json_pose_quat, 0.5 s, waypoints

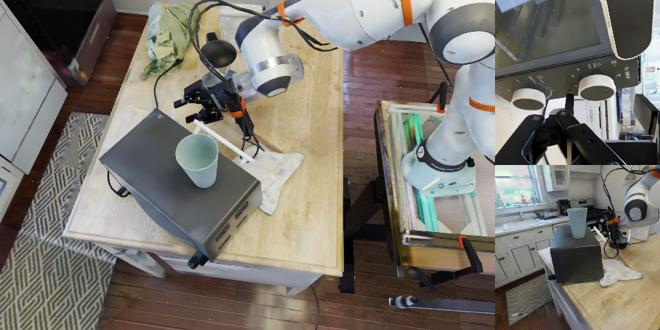R 753 -19 173, 91 28 -32, 35 -7 93, 62. Camera 515 520 931, 5 -46 -89, -100 -9 -1
{"arm": {"position": [0.753, -0.019, 0.173], "rotation": [0.307, 0.537, 0.608, 0.498], "gripper": 0.062}}

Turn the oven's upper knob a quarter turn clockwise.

{"arm": {"position": [0.777, -0.010, 0.162], "rotation": [0.302, 0.542, 0.608, 0.495]}}
